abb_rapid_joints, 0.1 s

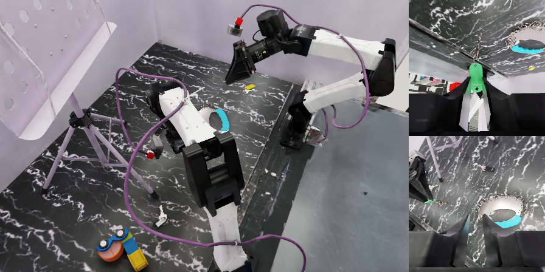R joints 2 46 45 -26 -33 8, 253 -199 235, 72 57 -40, 44 -82 -36, 24. L joints -38 113 104 -84 19 -89, 233 11 162, -24 -22 -94, 77 -64 -5, 20. Camera -4 472 844, 28 -55 -79, -89 -45 0
T_ROB_R: MoveAbsJ [2.3,46.2,44.9,-26.3,-33.3,8.3], vmax, fine, tool0;
T_ROB_R: g_MoveTo 23.8;
T_ROB_L: MoveAbsJ [-38.2,113.0,104.5,-84.3,19.0,-88.8], vmax, fine, tool0;
T_ROB_L: g_MoveTo 20.3;

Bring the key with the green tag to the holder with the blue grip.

T_ROB_R: MoveAbsJ [10.9,46.7,40.2,-14.3,-35.6,4.6], vmax, fine, tool0;
T_ROB_R: g_MoveTo 23.2;
T_ROB_L: MoveAbsJ [-32.8,107.6,99.6,-81.0,32.3,-89.3], vmax, fine, tool0;
T_ROB_L: g_MoveTo 7.9;
